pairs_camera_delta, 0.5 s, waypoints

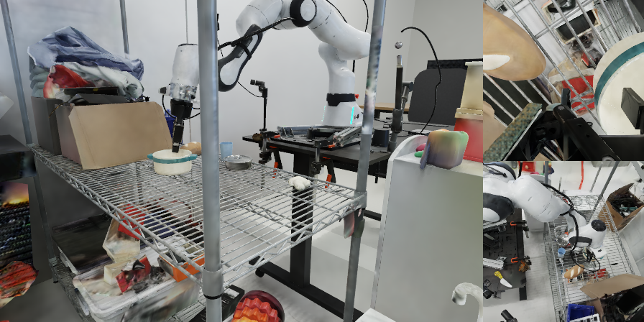R -228 -44 1075, -18 96 23, 18 26 -95, 50. Camera 293, 0 -97 -25

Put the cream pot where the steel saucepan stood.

position x=-6 y=+25 z=+2 rotation rx=-1.3 ry=+0.0 rz=+1.6 grip=+1
